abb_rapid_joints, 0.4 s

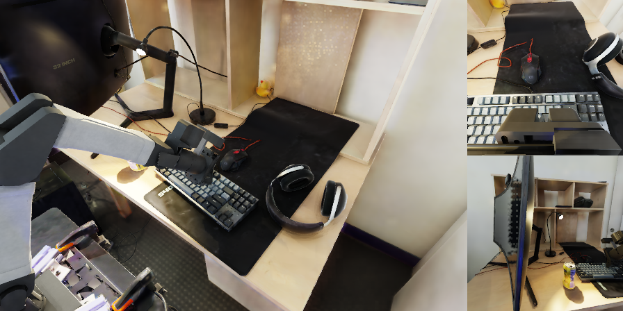R joints -11 117 73 -1 -1 0, 487 -91 50, 69 -12 -71, -18 -98 -1, 0. Camera 84 -471 621, 62 44 -65, 56 -83 -2
MoveAbsJ [-10.9,116.8,72.6,-1.4,-0.7,0.2], vmax, fine, tool0;
g_MoveTo 0.0;

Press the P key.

MoveAbsJ [-10.5,114.1,71.6,-0.8,-0.7,0.0], vmax, fine, tool0;
